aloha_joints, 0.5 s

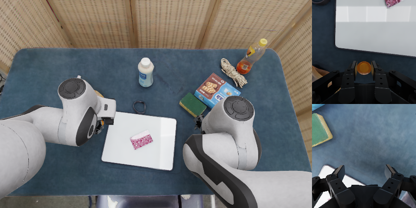R joints 7 -7 -1 -157 0 150 25, 390 -207 112, 0 0 -100, -90 -44 0, 78. L joints -3 9 -3 -146 2 155 37, 457 203 67, 1 1 -100, -100 -1 -1, 27. Camera 231 -4 852, 37 -3 -93, 1 -100 3
[-0.049, 0.158, -0.051, -2.545, 0.032, 2.709, 0.649, 0.32, 0.117, -0.129, -0.009, -2.745, -0.003, 2.614, 0.438, 0.92]

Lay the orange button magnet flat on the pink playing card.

[-0.048, 0.166, -0.051, -2.535, 0.021, 2.706, 0.656, 0.00, 0.122, -0.129, -0.013, -2.745, -0.002, 2.614, 0.438, 0.91]
